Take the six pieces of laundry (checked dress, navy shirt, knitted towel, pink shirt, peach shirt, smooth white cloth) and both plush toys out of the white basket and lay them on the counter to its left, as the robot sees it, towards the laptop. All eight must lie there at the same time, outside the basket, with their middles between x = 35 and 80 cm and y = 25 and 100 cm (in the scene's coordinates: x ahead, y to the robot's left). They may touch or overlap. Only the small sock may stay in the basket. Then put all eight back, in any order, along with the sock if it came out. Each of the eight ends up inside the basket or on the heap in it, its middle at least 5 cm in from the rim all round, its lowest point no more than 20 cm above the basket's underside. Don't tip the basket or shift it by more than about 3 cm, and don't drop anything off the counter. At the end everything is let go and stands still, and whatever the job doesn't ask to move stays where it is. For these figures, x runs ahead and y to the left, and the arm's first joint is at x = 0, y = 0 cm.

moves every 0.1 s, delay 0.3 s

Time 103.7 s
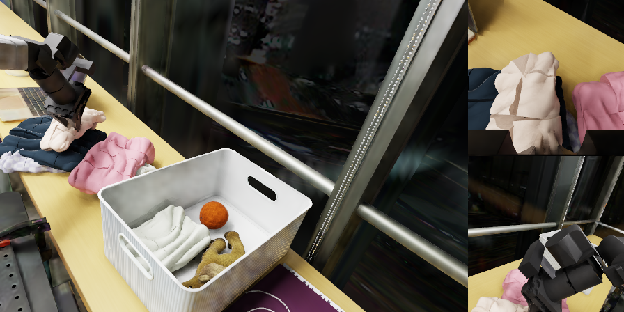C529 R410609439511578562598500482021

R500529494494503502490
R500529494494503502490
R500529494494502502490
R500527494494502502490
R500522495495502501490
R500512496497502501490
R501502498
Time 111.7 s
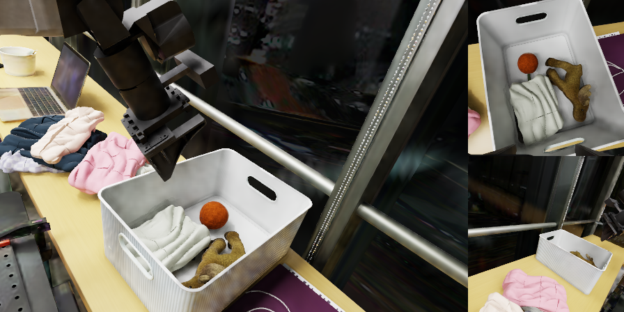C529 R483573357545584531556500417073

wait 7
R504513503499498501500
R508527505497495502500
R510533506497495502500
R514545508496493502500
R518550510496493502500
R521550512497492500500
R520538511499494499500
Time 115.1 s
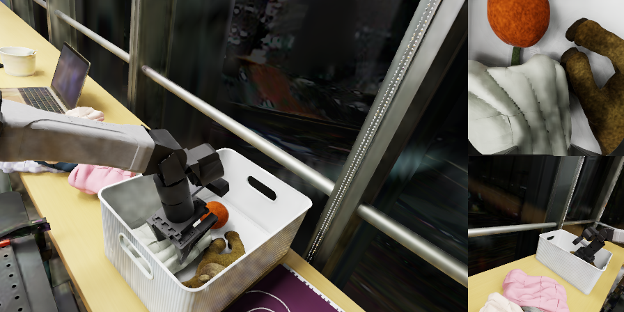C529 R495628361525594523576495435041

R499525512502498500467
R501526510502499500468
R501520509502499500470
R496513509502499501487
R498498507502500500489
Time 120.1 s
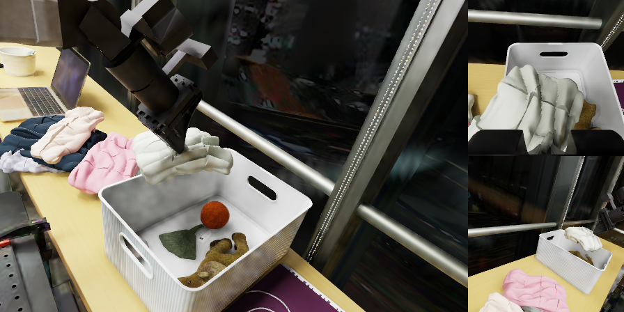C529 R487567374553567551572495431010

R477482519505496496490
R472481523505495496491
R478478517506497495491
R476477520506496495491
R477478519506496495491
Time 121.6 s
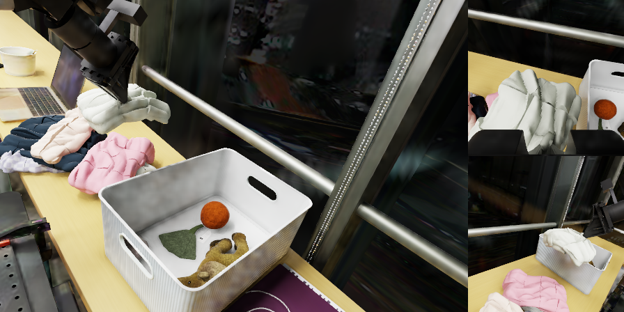C529 R452565403537565566587500451010

R482486524506496497491
R482490526505496497491
R478492531505496497491
R486496525504497497491
R483504527503496498491
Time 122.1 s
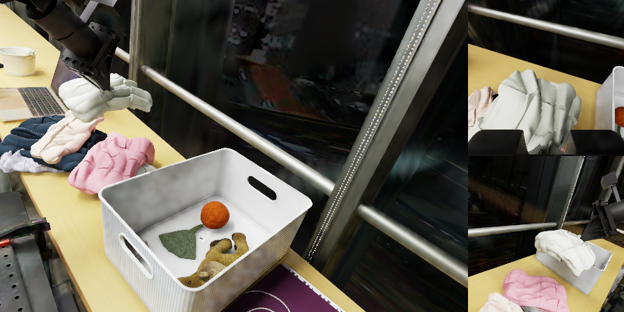C529 R441563410533563570591500458010

R482509528503496498491
R479510532504496498491
R488506526504498498491
R484507527504497498491
R483509528504496498491
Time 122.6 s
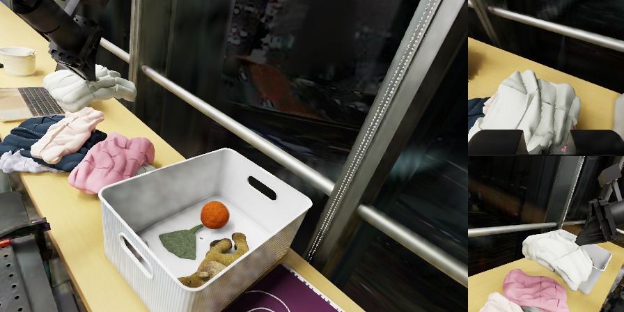C529 R430564419527562573594501465010

R480511532505496497491
R487508526505497497491
R484511527505497498491
R483514527505496498491
R479521530504496498491
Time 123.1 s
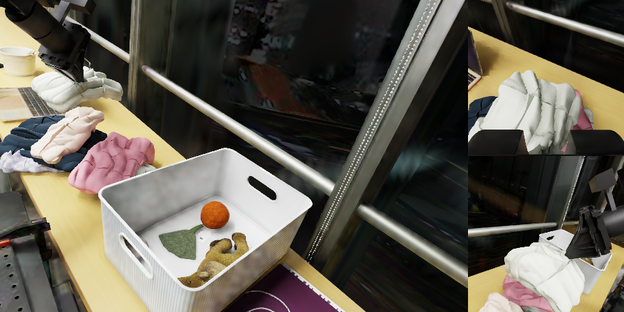C529 R418570427521562576596501473009

R487521524502497498491
R483526524501497499491
R481526525502496499491
R479524529503495498491
R485517524504497498491
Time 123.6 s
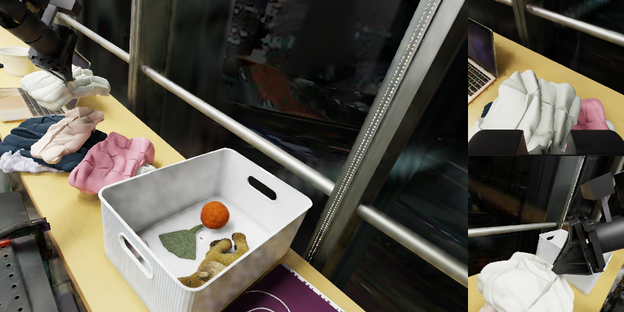C529 R408575435516560578598501480009

R483516526504496498491
R481514528505496498491
R479514532506495498491
R484510527505496498491
R483514526504496498491
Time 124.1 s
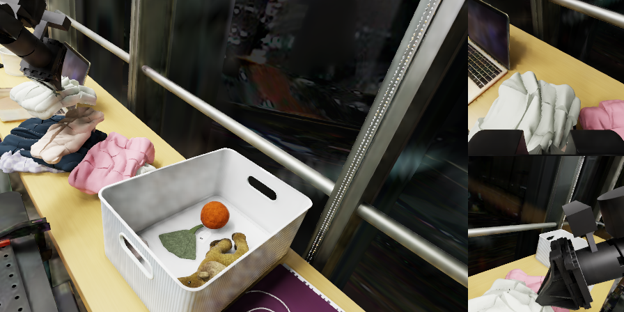C529 R399584441510561579599501486009

R482516526504496499491
R480521528503495499491
R486517522503496499491
R492525513499498499491
R499529505496499499491
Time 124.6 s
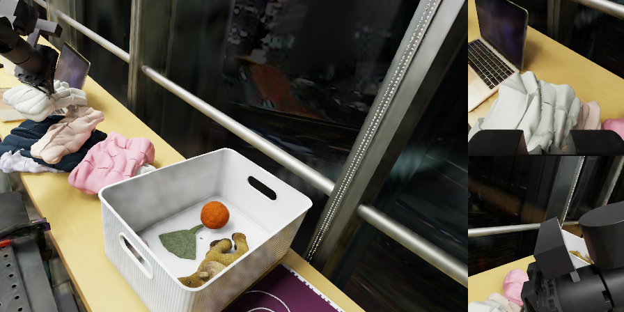C529 R389591450505560580600501493009

R502530504495499499491
R504528502495500499491
R505528499494500499491
R506525496494500499491
R506523496494500499491
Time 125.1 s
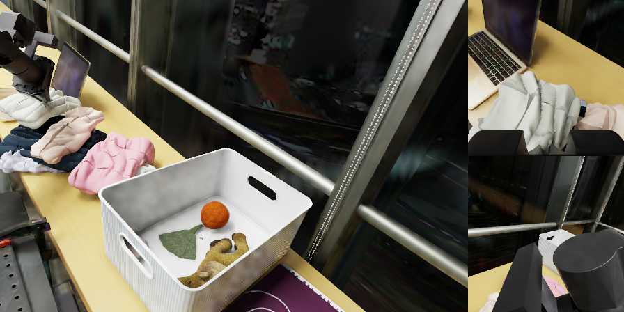C529 R385600453503562578600501495009

R506521495494500499491
R506521495494500499491
R506523494493500499491
R507523494493500499491
R507523494494500499491
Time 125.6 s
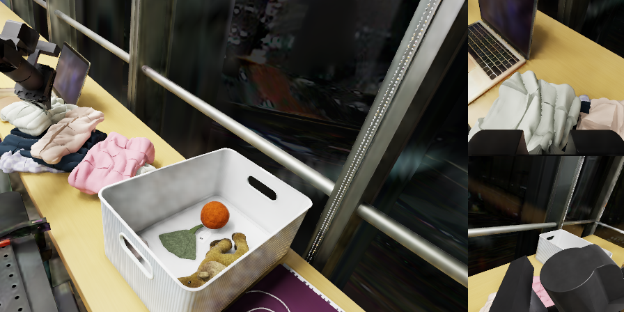C529 R385605452503565576600501495009

R507522493494500499491
R507522493494500499491
R507522493494500499491
R507522493494500499491
R507522493494500499491
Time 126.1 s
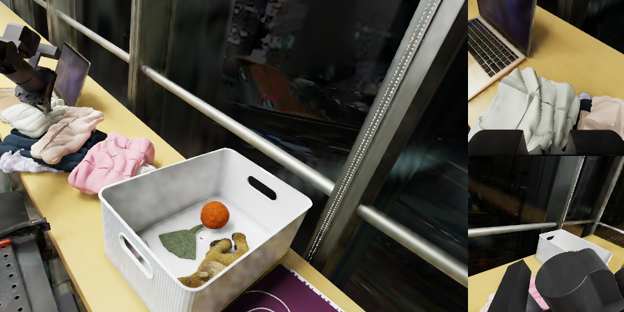C529 R385606452503566575600501495009

R507522493494500499491
R507521493494500499491
R506520494494500500491
R506518493494500500491
R505517492494500500491
R503512491495500500491
R502509491495500500491
R501509491495500500491
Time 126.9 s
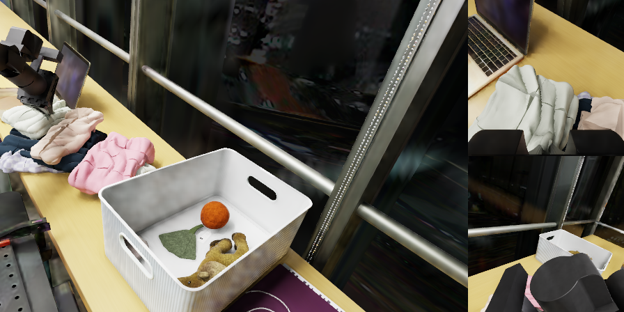C529 R386609453503567574600501495009

R501508492495500500491
R501508492496500500491
R501508492496500500491
R501508492496500500491
R500507493496500500491
R500507493496500500491
R500506494497500500491
R500506494497500500491
R500505494497500500491
R500505494497500500491
R500505494497500500491
R500505494497500500491
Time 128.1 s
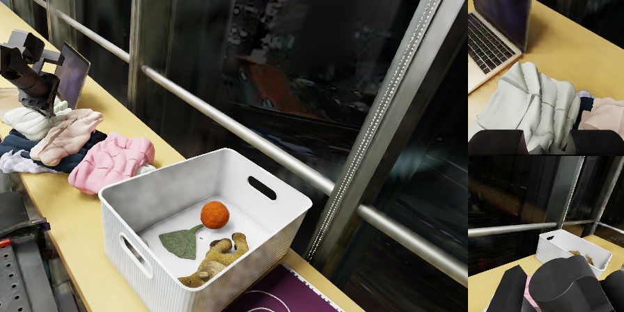C529 R386610453503567574600501495009

R500504495497500500491
R500504495497500500491
R500504495
R500504495497500500491
R500504495
R500504495
R500504495
R499499497
R499494499
R499494499497500500525
R498497502499500500525
R498497503501500500522
R497485514508500500500
R494482517509499500500
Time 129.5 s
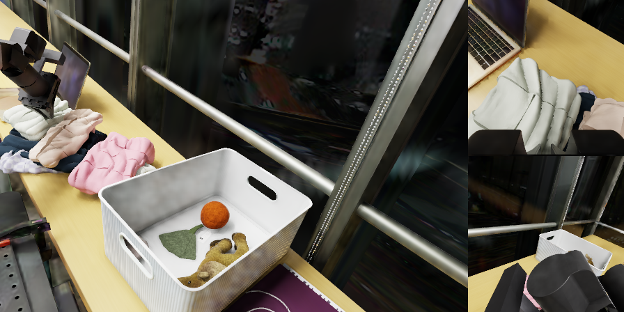C529 R387613448504574567600500495029

R494481518510499500500
R495481518510499500500
R494473508509499500500
R494465499509499500500
R494454487509500500500
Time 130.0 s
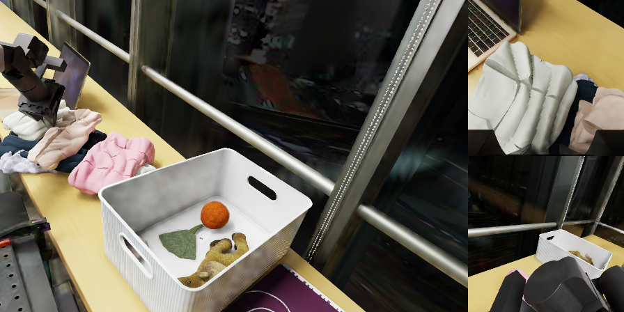C529 R388614448504575565600500494034

R494443476508500500500
R501434472506501500500
R509423478508503499500
R510427493511503499500
R524422489509506499500
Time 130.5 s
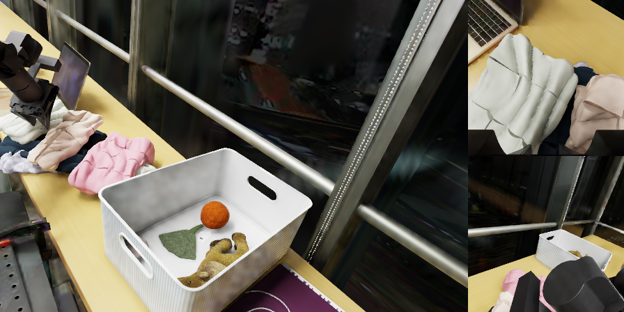C529 R387611437503579561600500495034

R536421483505508500500
R531430488506507500500
R532431490509508499500
R528441486508508499500
R527442483507508499500
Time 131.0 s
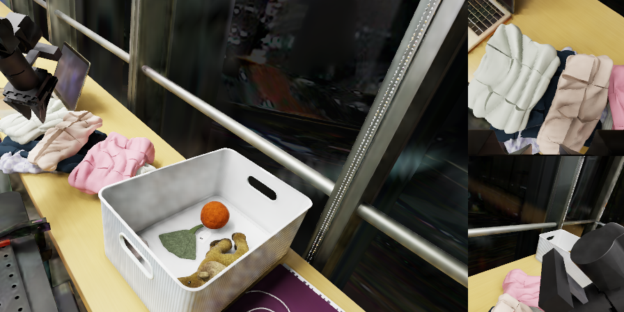C529 R395598428506583555599500489034

R523440491511506498500
R528436492514508497507
R532435491516509496507
R536438486516511496500
R530447490515509496500
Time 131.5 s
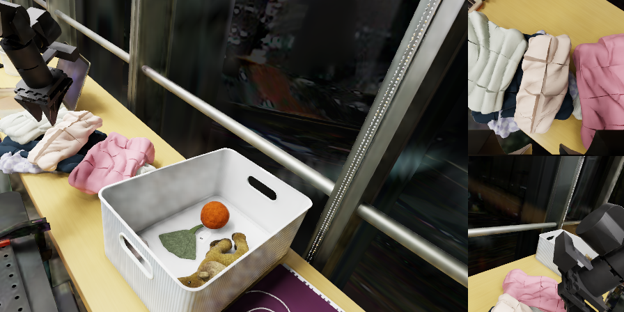C529 R405595418509588546598500481036

R532454490514510496500
R532459490513510496500
R536459486513512495500
R531457492515510495500
R533454492516511494508
